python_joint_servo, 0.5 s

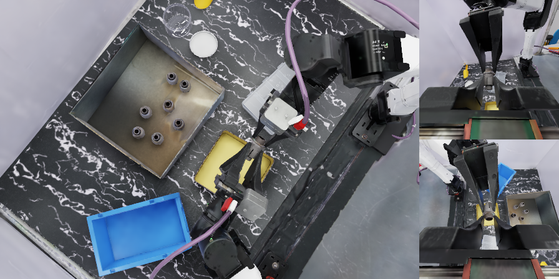R joints 39 90 103 -49 -43 -28, 247 27 352, 4 89 -45, 100 -2 4, 27. L joints -18 68 44 46 67 -8, 245 59 343, 6 -99 15, -98 -9 -20, 26. Camera 274 166 1027, 8 -11 -99, -80 -59 0
right.servo_j([0.677, 1.570, 1.791, -0.850, -0.745, -0.492])
right.gripper.move(0.027)
left.servo_j([-0.321, 1.195, 0.770, 0.799, 1.163, -0.148])
left.gripper.move(0.026)

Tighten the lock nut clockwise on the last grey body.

right.servo_j([0.677, 1.570, 1.792, -0.852, -0.746, -0.492])
right.gripper.move(0.000)
left.servo_j([-0.321, 1.195, 0.770, 0.801, 1.163, -0.148])
left.gripper.move(0.000)
